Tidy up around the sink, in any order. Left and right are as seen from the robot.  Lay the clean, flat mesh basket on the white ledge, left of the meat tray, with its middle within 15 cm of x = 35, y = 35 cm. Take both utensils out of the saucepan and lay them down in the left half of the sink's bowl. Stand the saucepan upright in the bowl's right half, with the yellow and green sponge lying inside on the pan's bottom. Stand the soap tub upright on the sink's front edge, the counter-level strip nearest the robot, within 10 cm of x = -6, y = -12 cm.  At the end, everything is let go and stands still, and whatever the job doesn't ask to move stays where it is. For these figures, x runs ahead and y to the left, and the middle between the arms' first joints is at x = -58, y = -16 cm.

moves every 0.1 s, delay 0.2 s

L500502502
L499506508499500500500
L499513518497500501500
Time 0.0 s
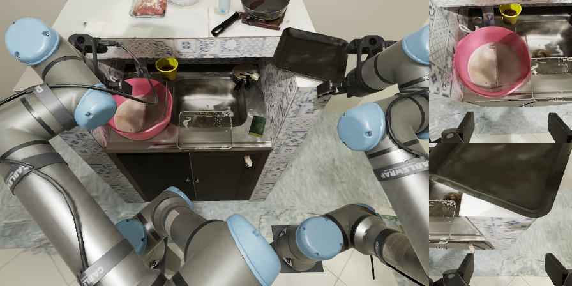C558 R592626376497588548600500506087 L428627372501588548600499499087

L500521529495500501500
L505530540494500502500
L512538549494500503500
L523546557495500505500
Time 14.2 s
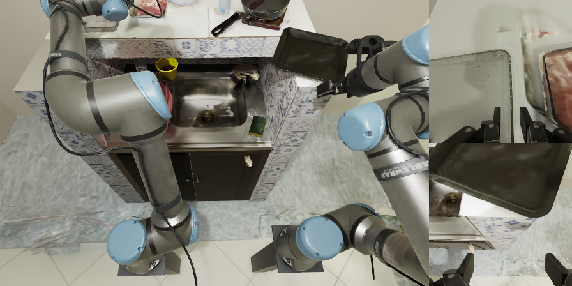C558 R592626376497588548600500506087 L405625490481579559598522503027

L503482497500500501520
L503484497500500501507
L503487498
L502492499
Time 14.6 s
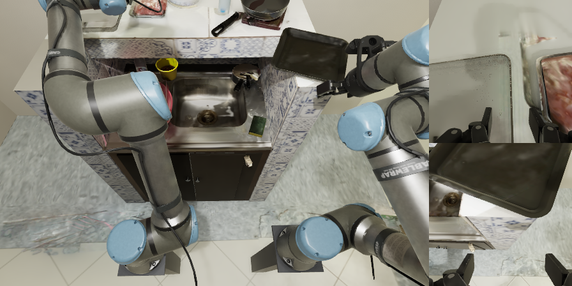C558 R592626376497588548600500506087 L406621489480579559598522503048

L501497500
L501498500
L500498500
hold
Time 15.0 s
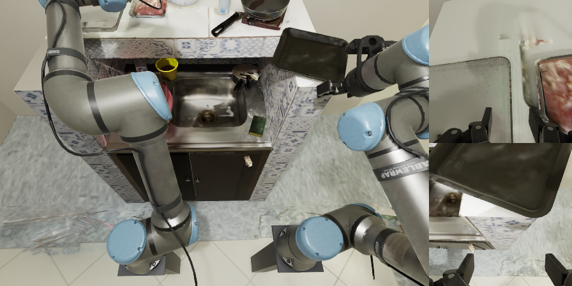C558 R592626376497588548600500506087 L407618488480579559597522503048

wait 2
L503498499
L512494494502501499500
L525489485504501498500
L539484475505502498500
L549481466506503497500
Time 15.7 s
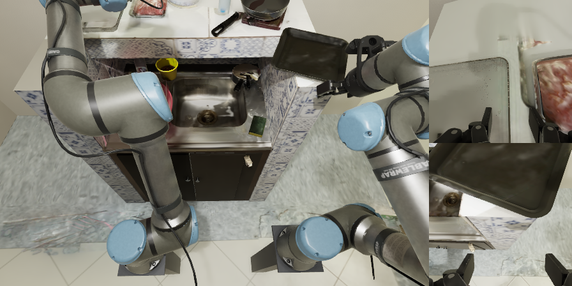C558 R592626376497588548600500506087 L409617487481578560598522503048

L558481457507504497500
L564483447508504496500
L568486439508504495500
L569490431509505494500
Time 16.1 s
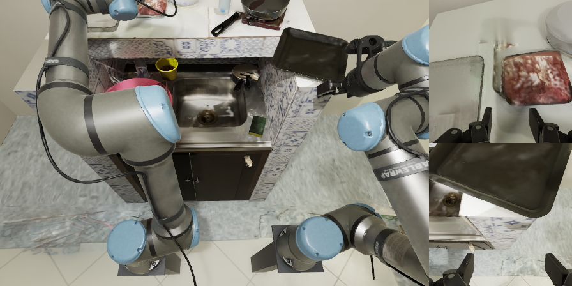C558 R592626376497588548600500506087 L427610474486573566598518501048

L569496425509505494500
L567502420509506494500
L562509420508506494500
L556515421508506494500
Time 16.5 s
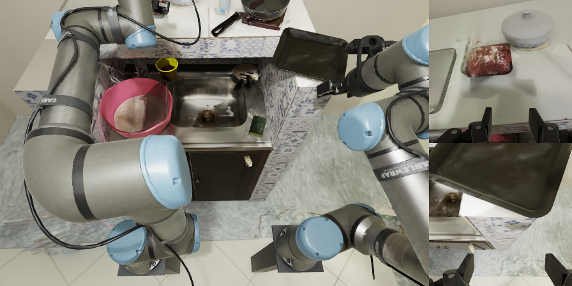C558 R592626376497588548600500506087 L448607451494567574599512497048

L550519424508505494500
L543522430507505495500
L536523439505504495500
L528522450504504496500
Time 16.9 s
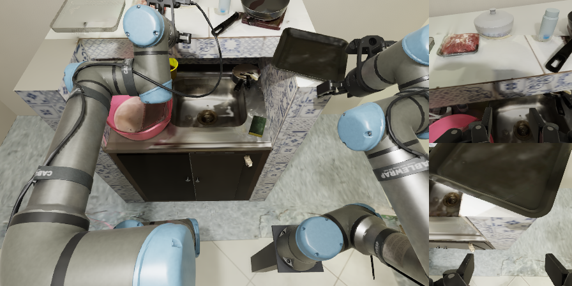C558 R592626376497588548600500506087 L471612419505558581599505490048

L520518462503503496500
L512511477502502498500
L506505490
L502502498
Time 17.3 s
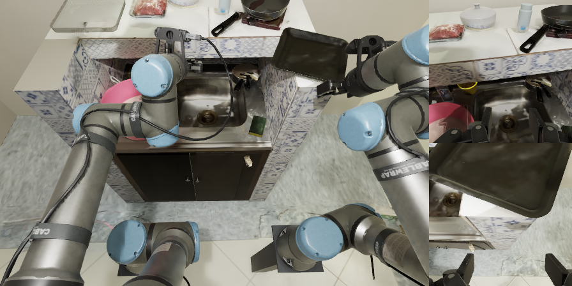C558 R592626376497588548600500506087 L480619401512554584599500486048

hold
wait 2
L501503504
L505507513499501500500
L511515527497502500500
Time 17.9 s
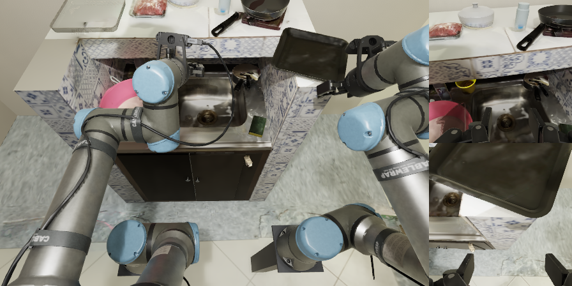C558 R592626376497588548600500506087 L481620400512553584599500486048

L518524542495504500500
L524535553494504501500
L531547561493505501500
L538559564493505501500
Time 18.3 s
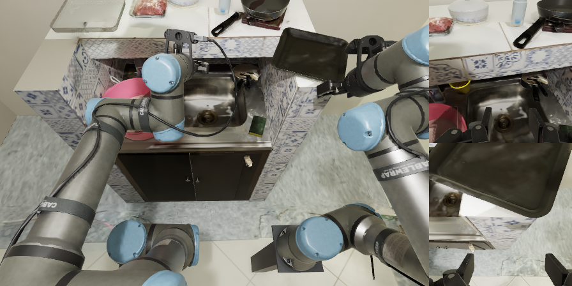C558 R592626376497588548600500506087 L486626410515557581598499483048

L545572565492506501500
L550583561492506502500
L553591555491506502500
L553596546492505502500
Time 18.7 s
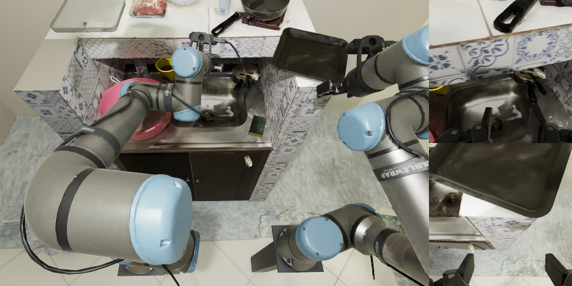C558 R592626376497588548600500506087 L500649433519564574597499476048

L551596536493505503500
L547591526494505503500
L539579517495504502500
L530563510496503502500
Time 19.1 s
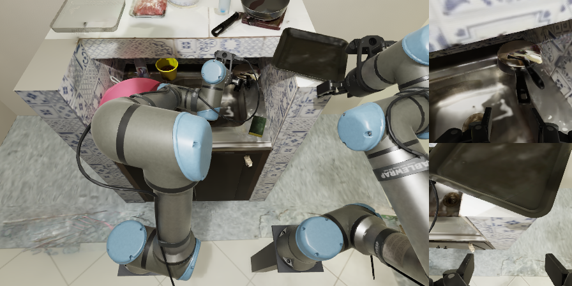C558 R592626376497588548600500506087 L520683449521572566595500470048

L518539505497502501500
L508517503
L502504501
hold
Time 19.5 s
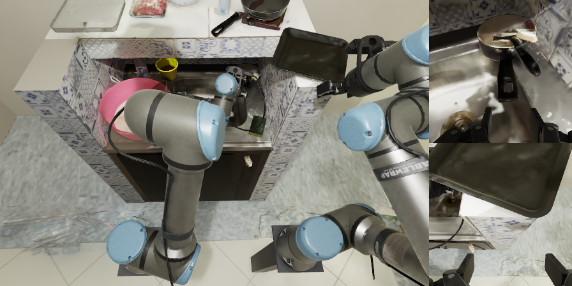C558 R592626376497588548600500506087 L530704452522576562594500466048

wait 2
L501504506
L502506511
L503508515
L502507515
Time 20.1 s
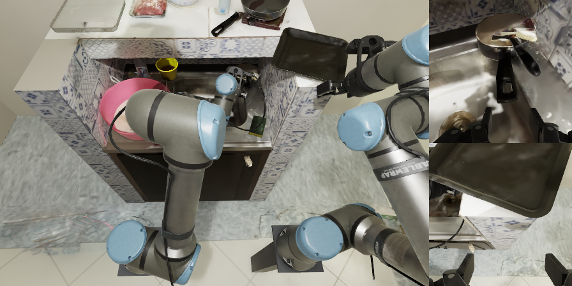C558 R592626376497588548600500506087 L530705453522576561594500466048

L502508515
L502507515
L503508515
L502505511
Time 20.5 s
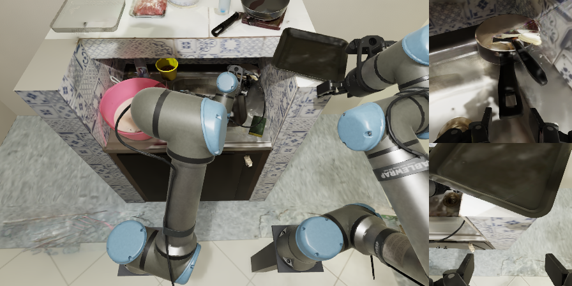C558 R592626376497588548600500506087 L531708458522576561594500466048

L503504511500500501494
L503504511500500501494
L505505515500500500495
L505506515
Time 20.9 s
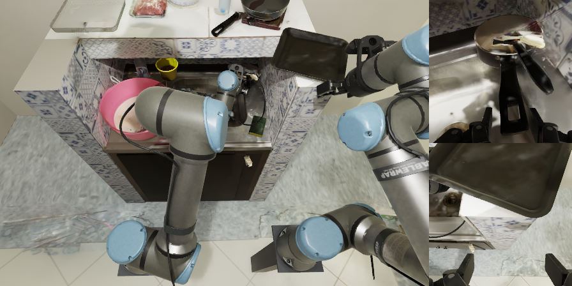C558 R592626376497588548600500506087 L532709463522576561594500466045

L506505515
L505506515
L505506515
L504504511
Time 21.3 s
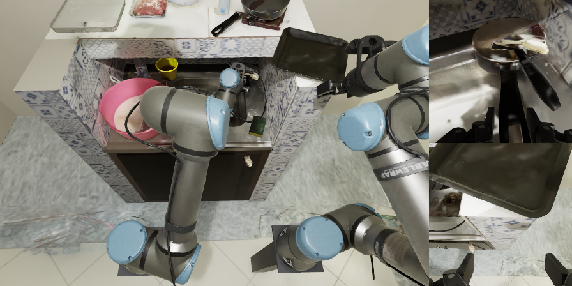C558 R592626376497588548600500506087 L534711468522576561594500466042

L504504511499500501500
L504504512
L505505515
L505505513
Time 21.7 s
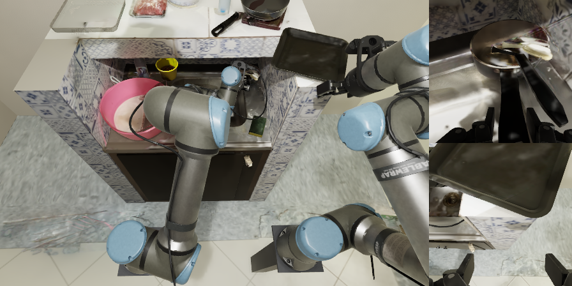C558 R592626376497588548600500506087 L536713472522576561594500466042

L505505512
L504505511
L504504511
L504504510
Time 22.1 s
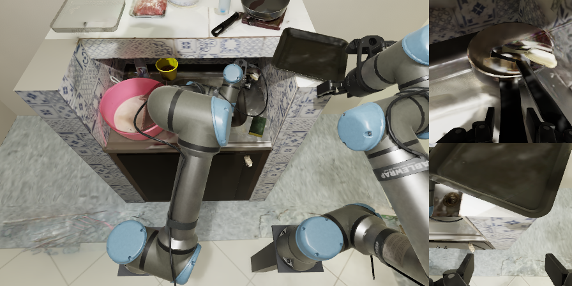C558 R592626376497588548600500506087 L537715477522576561594500466042

L503503509
L502503506
L501501503
hold
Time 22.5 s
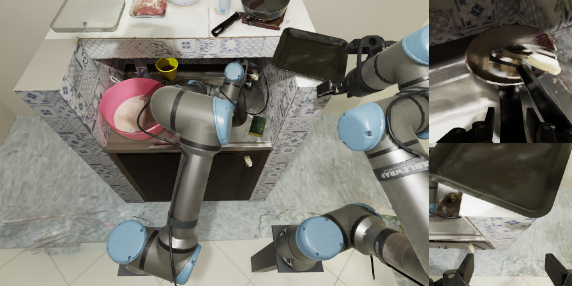C558 R592626376497588548600500506087 L539716480522576561594500466042

L500500500499500500460
L500500500499500500460
L500500500500500500460
L500499501500500500469
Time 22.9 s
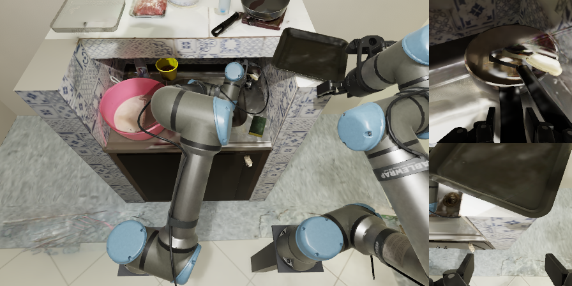C558 R592626376497588548600500506087 L539716481522577560594500466036

L500499501500500500468
L500500500500500500469
hold
hold
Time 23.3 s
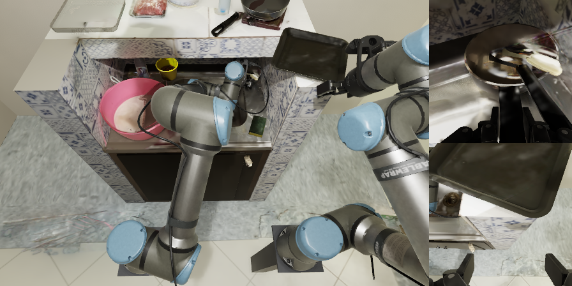C558 R592626376497588548600500506087 L539716481522577560594500466032

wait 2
L499496497
L497491494502500499490
L495485492
L495482493503500499490
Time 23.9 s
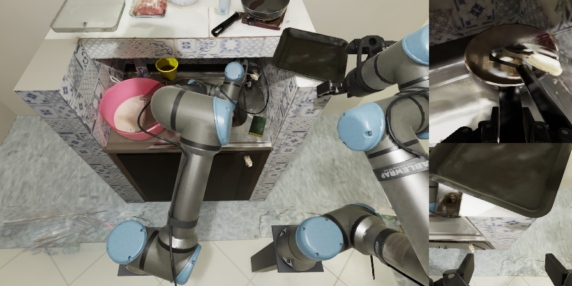C558 R592626376497588548600500506087 L538716480522577560594500466032

L496485495
L498491498
L499494500
L500496501
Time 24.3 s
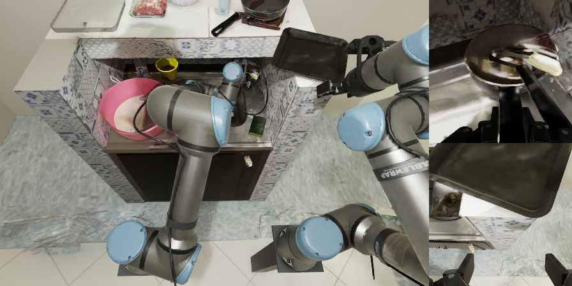C558 R592626376497588548600500506087 L537712478522575562594500466032

L500496501
L500497501
L500497501
L500497501
L500497501
L500498500
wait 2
